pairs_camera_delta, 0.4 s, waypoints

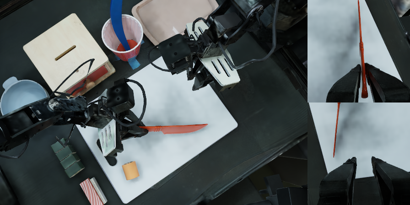R 89 -45 582, -25 50 83, -37 -84 40, 19. L -25 66 629, 79 22 57, 18 80 -57, 3. Camera 704, -1 -14 -99

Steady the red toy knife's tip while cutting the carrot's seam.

R: position x=+32 y=-24 z=-7 rotation rx=+0.5 ry=+0.9 rz=-0.1 grip=+1 | L: position x=+34 y=-5 z=+15 rotation rx=-1.8 ry=+6.6 rz=+1.4 grip=-3
